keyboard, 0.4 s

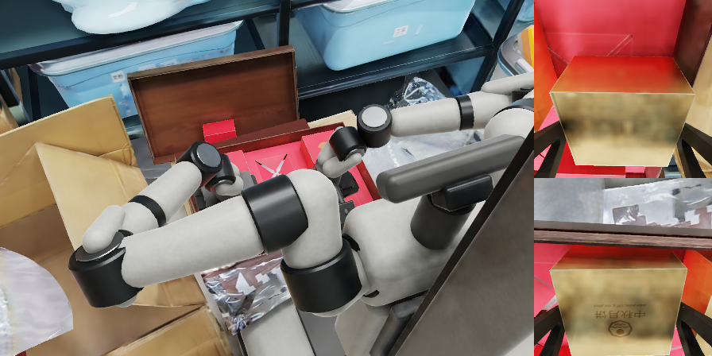R 114 1038 615, -7 100 -2, -93 -7 -36, 84. L -84 1022 591, -12 98 13, -94 -7 -33, 84. Camera 1082, 0 84 55, 100 0 0

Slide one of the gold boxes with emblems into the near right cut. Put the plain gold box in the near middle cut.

R> r1 x7 L> a1 w1 x8
